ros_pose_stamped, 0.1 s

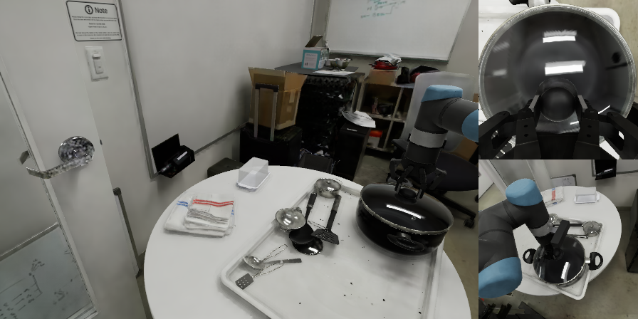R 512 -215 169, -4 1 -100, -99 -12 4, 42. Camera 432 600 604, 61 -64 -47, -71 -70 2
pose: {position: {x: 0.5125, y: -0.2147, z: 0.1692}, orientation: {x: 0.747, y: -0.664, z: -0.016, w: 0.010}}
gripper: {position: 0.0419}

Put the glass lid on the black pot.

pose: {position: {x: 0.5131, y: -0.2156, z: 0.1670}, orientation: {x: 0.747, y: -0.664, z: -0.015, w: 0.011}}
gripper: {position: 0.0016}
